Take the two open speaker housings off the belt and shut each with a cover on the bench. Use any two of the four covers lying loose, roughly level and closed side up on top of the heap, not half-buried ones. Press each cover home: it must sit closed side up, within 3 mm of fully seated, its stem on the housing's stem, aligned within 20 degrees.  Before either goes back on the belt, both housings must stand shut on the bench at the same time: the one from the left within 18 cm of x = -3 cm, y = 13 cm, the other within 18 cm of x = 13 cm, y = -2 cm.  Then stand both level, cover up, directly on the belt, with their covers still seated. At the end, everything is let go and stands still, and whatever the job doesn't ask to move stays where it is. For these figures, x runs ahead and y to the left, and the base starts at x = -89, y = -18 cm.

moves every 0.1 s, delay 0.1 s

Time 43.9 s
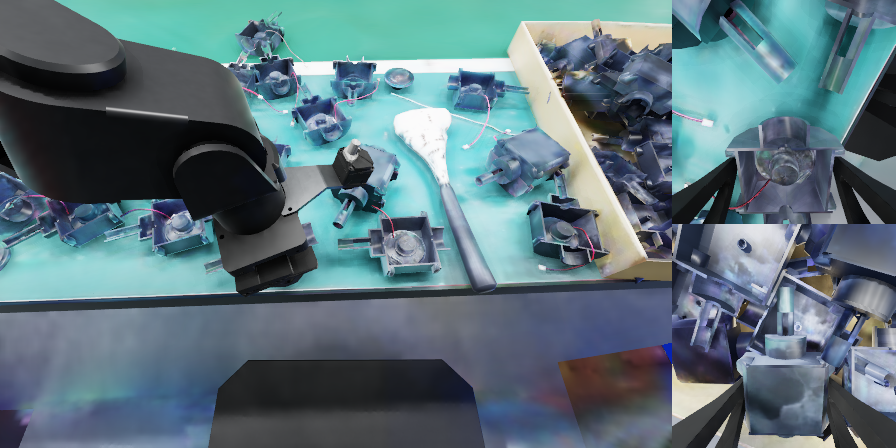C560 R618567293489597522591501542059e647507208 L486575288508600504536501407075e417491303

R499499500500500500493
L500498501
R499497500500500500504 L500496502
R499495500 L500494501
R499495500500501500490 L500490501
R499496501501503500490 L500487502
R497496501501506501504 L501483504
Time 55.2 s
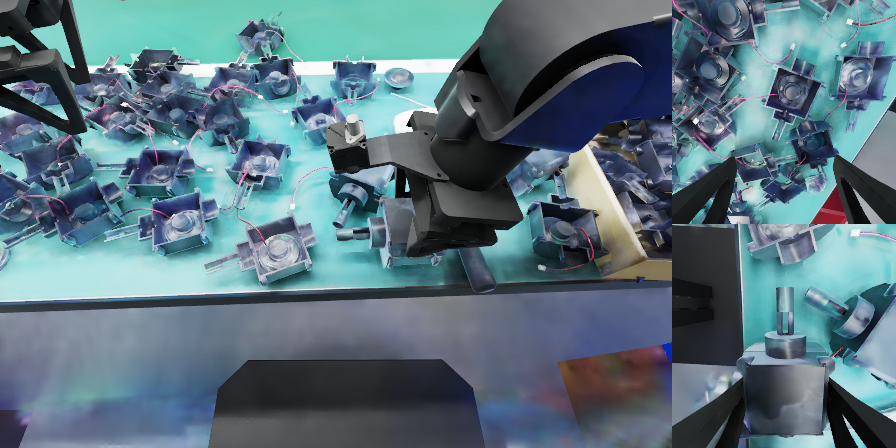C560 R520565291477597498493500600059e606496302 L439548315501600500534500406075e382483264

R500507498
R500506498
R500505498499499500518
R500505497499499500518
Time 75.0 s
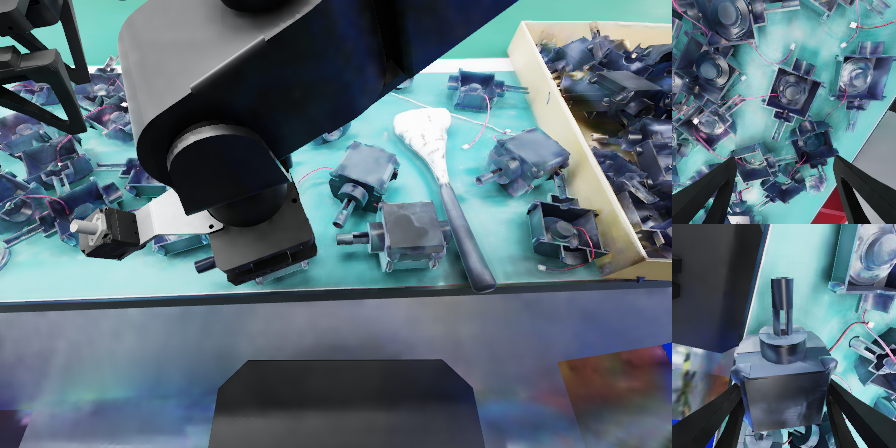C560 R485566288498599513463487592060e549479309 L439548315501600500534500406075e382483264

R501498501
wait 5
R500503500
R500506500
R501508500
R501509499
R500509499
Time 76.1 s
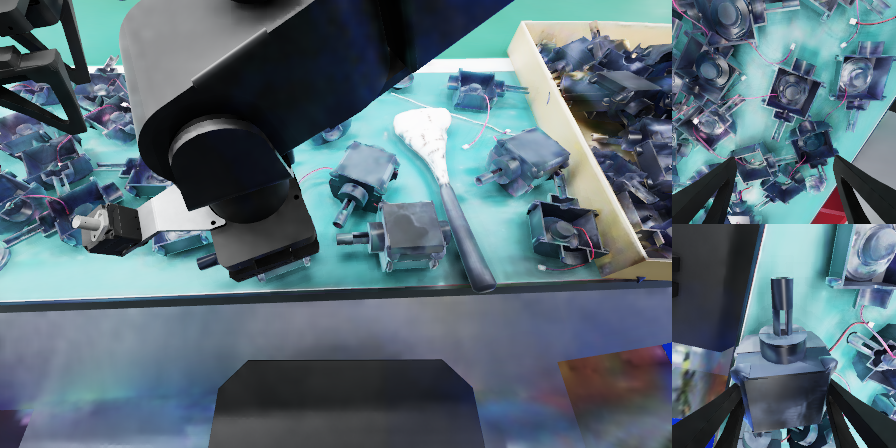C560 R486566289498599514463486592060e549479309 L439548315501600500534500406075e382483264

R500509498
R499508497
R500506497
R499505497499499499517
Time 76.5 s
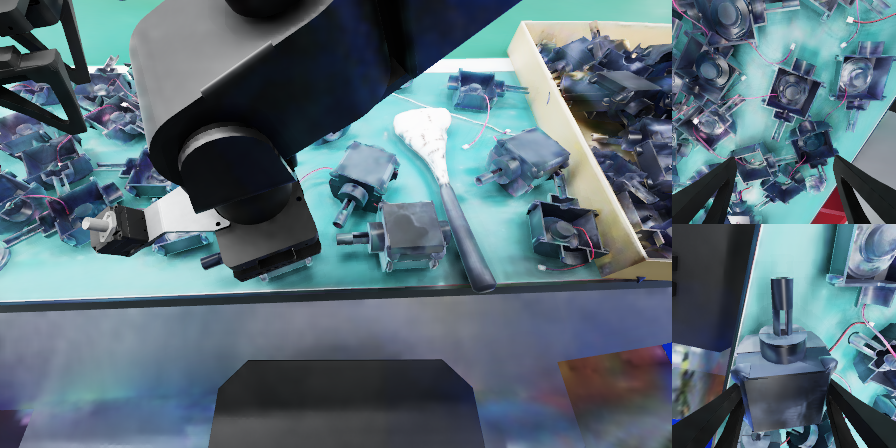C560 R486567289498599514463486592060e549479309 L439548315501600500534500406075e382483264

R499505497499499499517
R499505498499499500516
R499504498
R499503499
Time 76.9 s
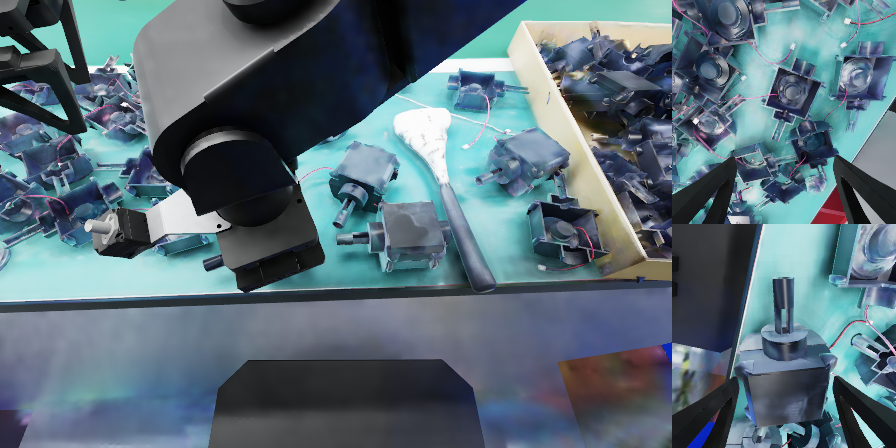C560 R486567289498599514463487592075e549480309 L439548315501600500534500406075e382483264

hold
hold
R500492500
R500484500
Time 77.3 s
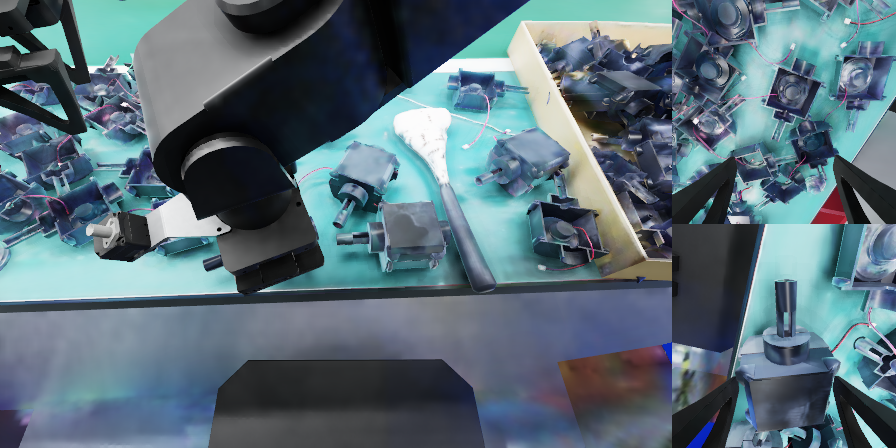C560 R486568289498599513462487592075e549480309 L439548315501600500534500406075e382483264

R502470501
R504459503
R518466507500506502500
R532481506498510502500
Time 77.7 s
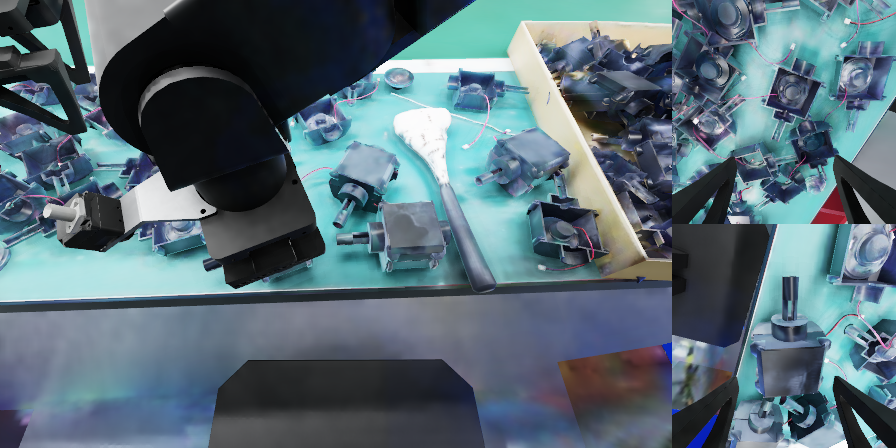C560 R487559288499599512462488592075e553476308 L439548315501600500534500406075e382483264

R537492500496509500500
R539496496496507499500
R540498496496508500500e538490490
R542498497496508500500e541490488
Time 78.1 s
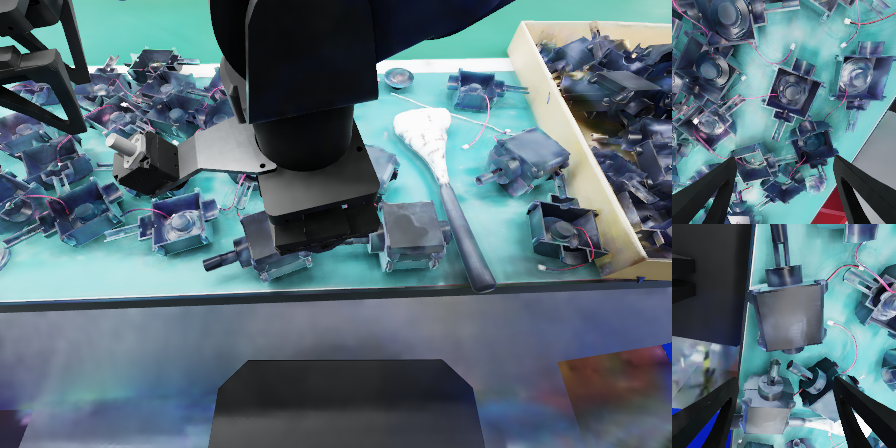C560 R498556290498600507475493597075e567474306 L439548315501600500534500406075e382483264

R539497499498507499500
R531498496497506499500
R526498495497504499500
R521497496498503500500
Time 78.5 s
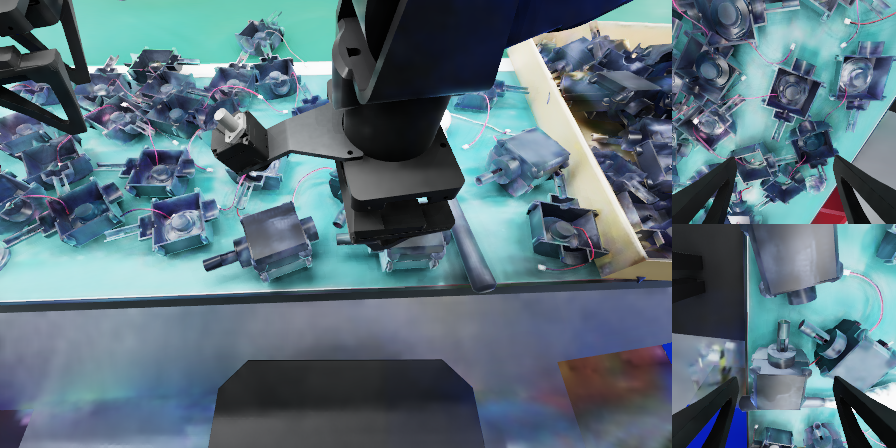C560 R511556290499600504485496599075e579473303 L439548315501600500534500406075e382483264

R516497497498503500500
R515497496
R513497496499502500500e510491491
R513497496e510490490
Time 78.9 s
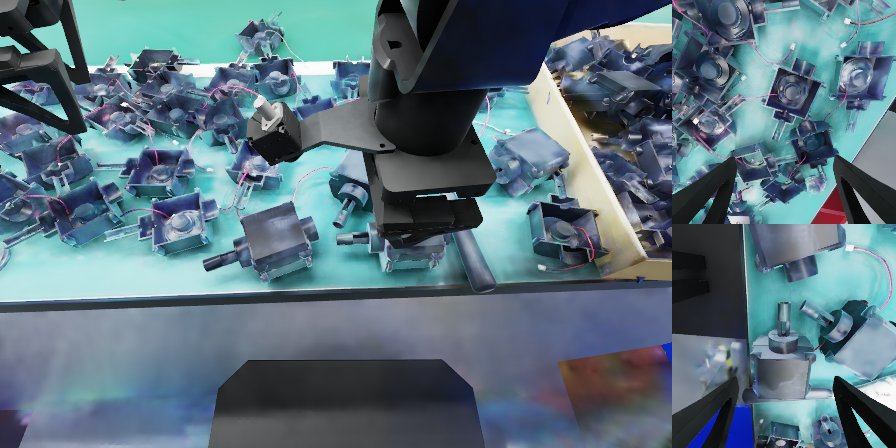C560 R515556291499600501489499599075e585473302 L439548315501600500534500406075e382483264

R513496497500502499500
R512497497
R513498496499502500500
R509497496
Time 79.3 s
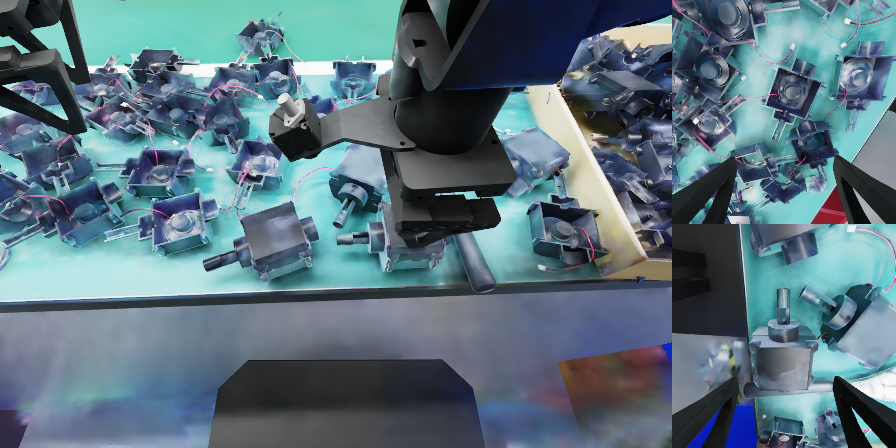C560 R518556291500600501492499600075e587472300 L439548315501600500534500406075e382483264

R506497495
R504497495
R504497495
R504497496
R504497496
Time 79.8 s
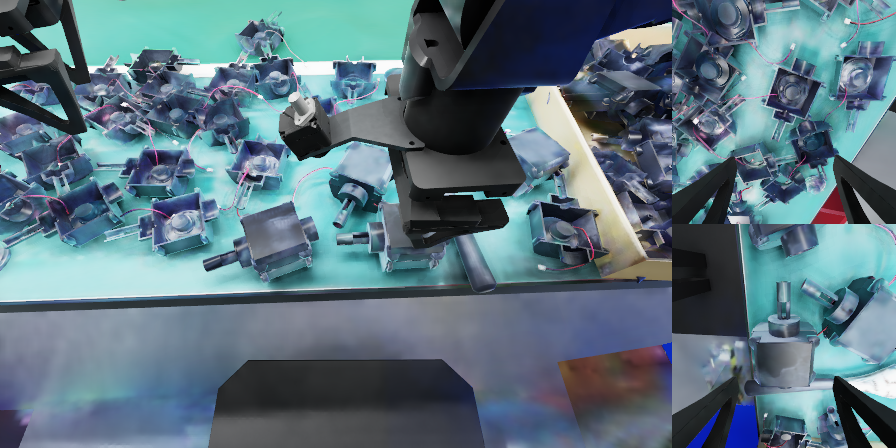C560 R520556291500600500493500600075e589472300 L439548315501600500534500406075e382483264

R503497497
R502498498
hold
hold
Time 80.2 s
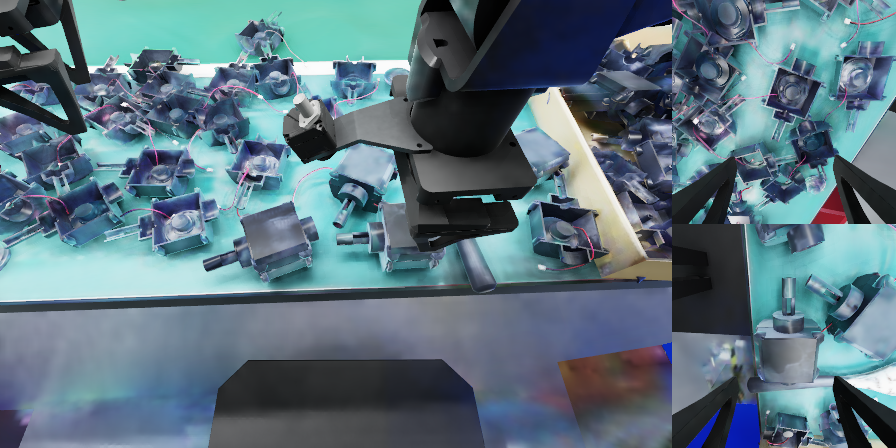C560 R520556290500600500493500600075e589471299 L439548315501600500534500406075e382483264

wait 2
R500507501
R500514502
R501521501
R500523499
R500520497
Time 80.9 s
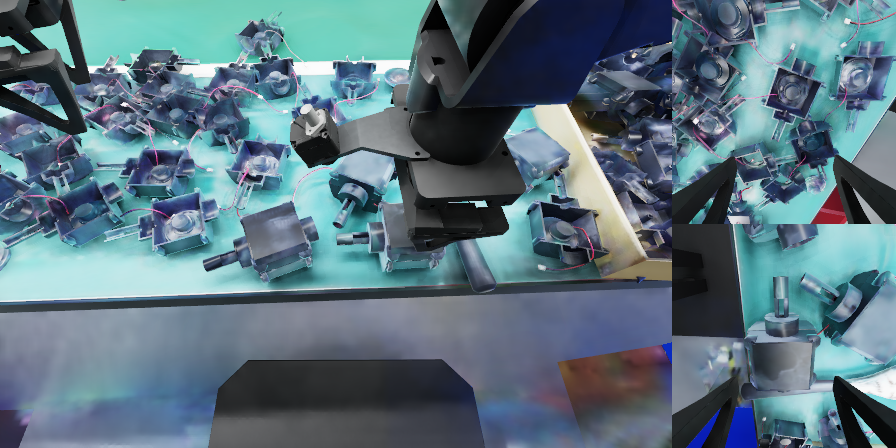C560 R521560291499600501494498600075e589473300 L439548315501600500534500406075e382483264

R499515497
R498513497e497517510
R498512497e498518510
R496512495
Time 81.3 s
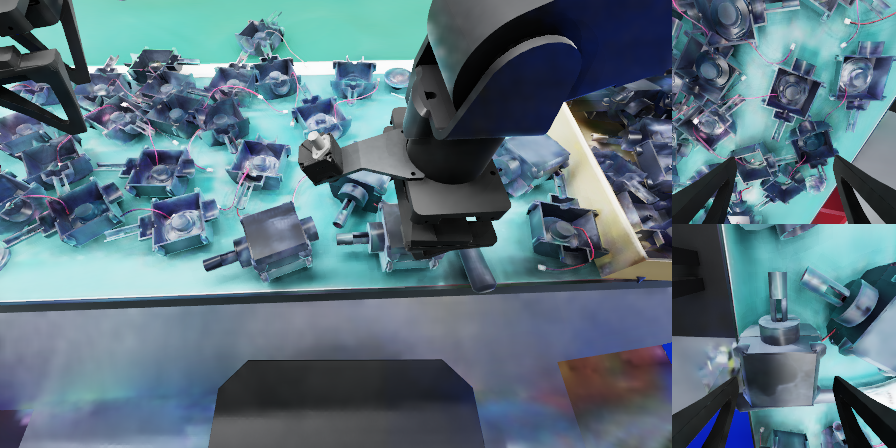C560 R522565291500600501494499600075e589477303 L439548315501600500534500406075e382483264

R497508499
R498508498
R497508498
R498509497
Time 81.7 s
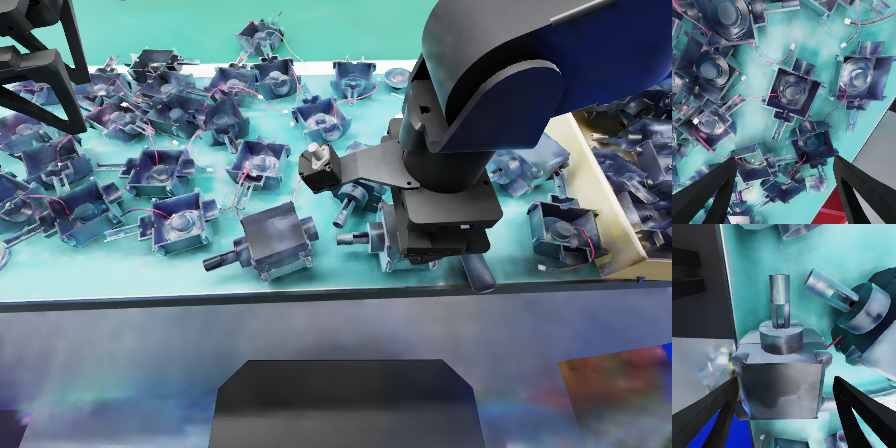C560 R521567291499600501494499600075e589480304 L439548315501600500534500406075e382483264

R498507498e498512506
R497506497e498511506
R496505497
R497502499
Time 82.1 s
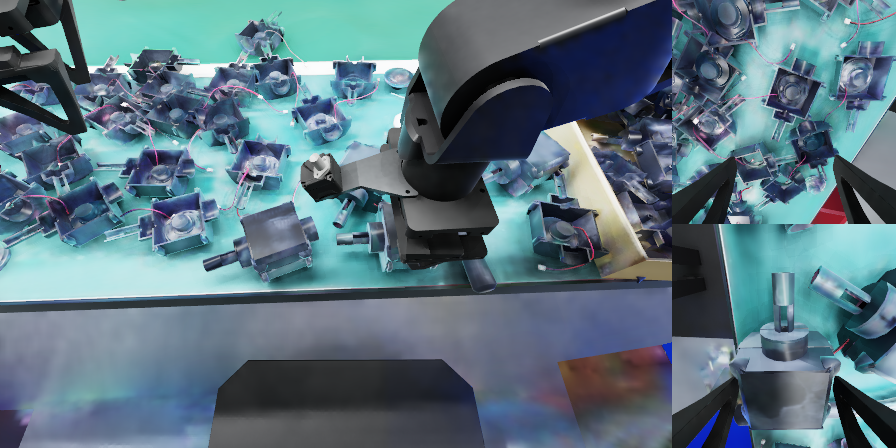C560 R522569291500600500494500600075e589482305 L439548315501600500534500406075e382483264

R497501499
R497501499
R497502498
R498502499
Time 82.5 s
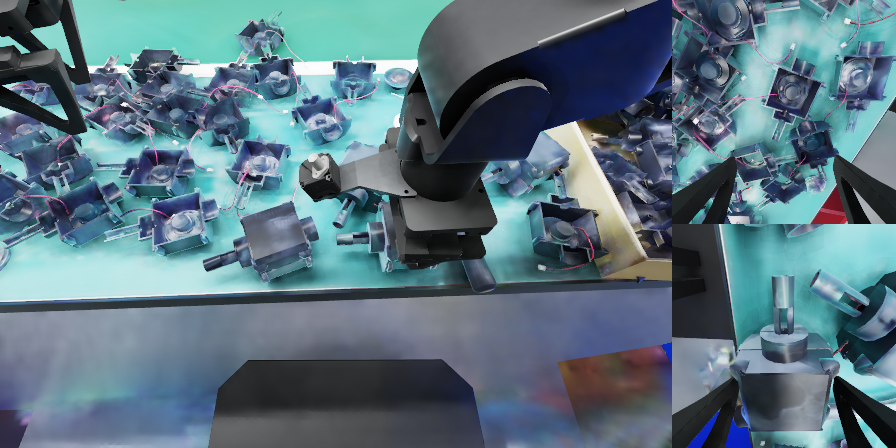C560 R521569291499600500494500600075e589483305 L439548315501600500534500406075e382483264

hold
hold
hold
R499500500500500500460
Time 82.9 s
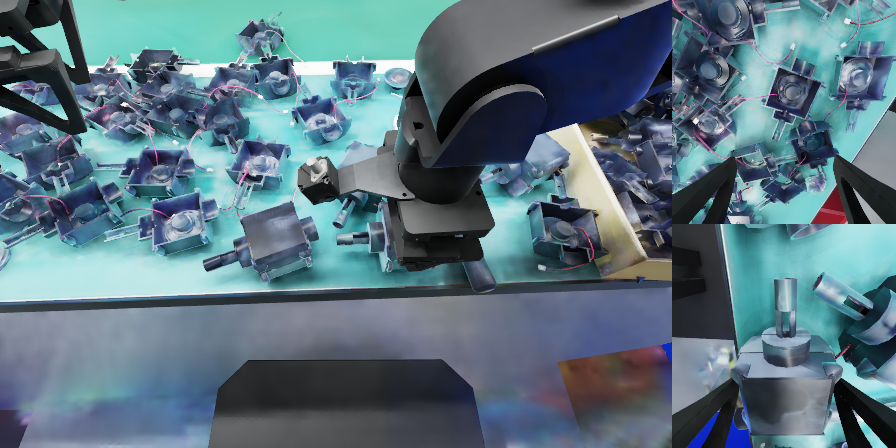C560 R521569291499600500493500600075e588483306 L439548315501600500534500406075e382483264

R500500500500500500460
R500500500499500500460
R500500500499500500460
R500500501500501500460
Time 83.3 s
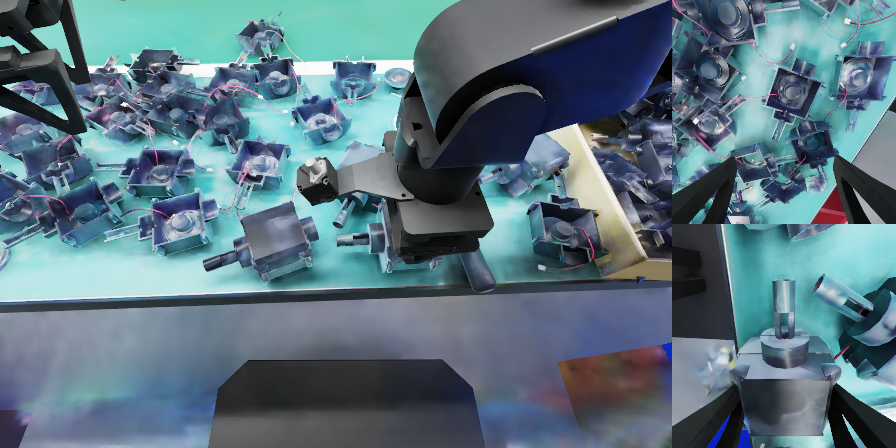C560 R521569291499600500493500600059e588483306 L439548315501600500534500406075e382483264

R500500501500501500460
R500495500 L504500498
R500491500 L507501497
R500483501 L511501494
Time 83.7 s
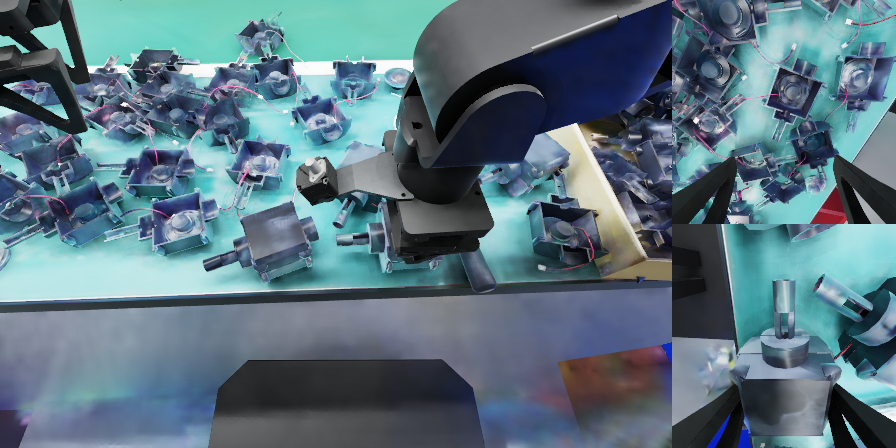C560 R521569290499600500493500600059e588483306 L439548316501600500535500406075e382483264

R501478503 L515502490
R500467506 L520503487
R501460506 L523503486499503501500
R500470508503501501490 L517502489499503501500
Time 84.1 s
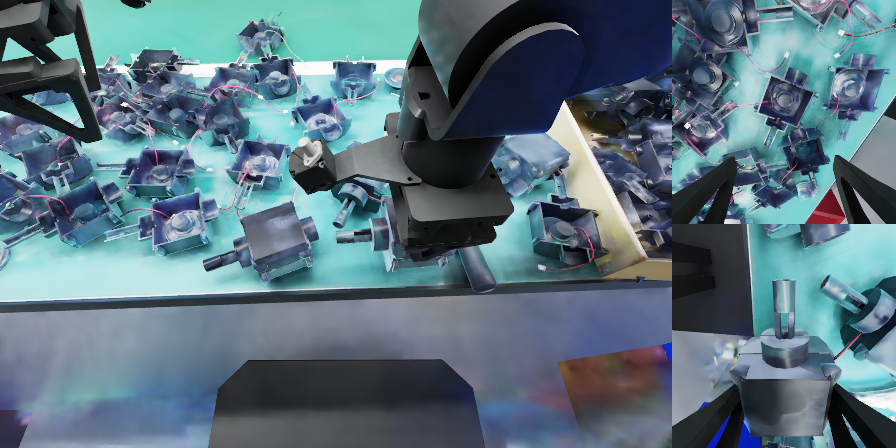C560 R521561288501600497491503600059e590479303 L443549313500600500537500407075e383483265

R503477521503502501490 L517502488499503500500
R508479531e515484483 L520503487
R507479533502505502490e514481482 L519503487499503501500
R510486539504505501490 L520503486499504501500
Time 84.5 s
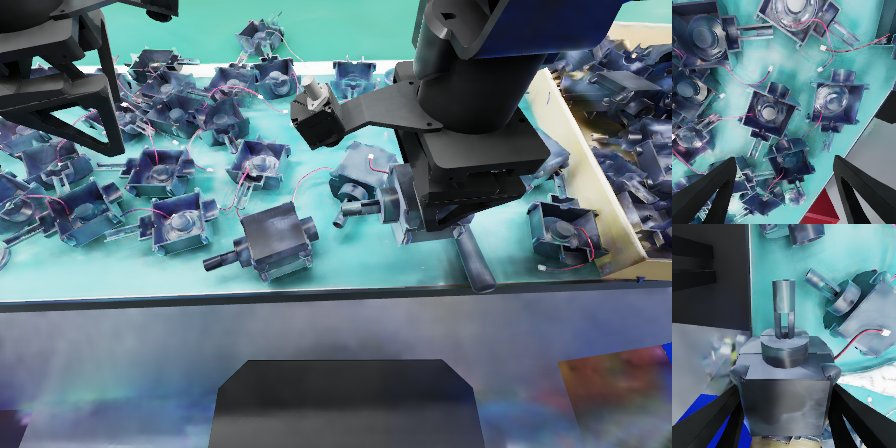C560 R522553293501600498489502599059e594474299 L449550310500600500538500407075e385481267

R512495538 L521503486
R513498541502504501490 L521503485
R513499541501504501490e507500497 L521504485499503501500
R514500541e503499498 L522504485
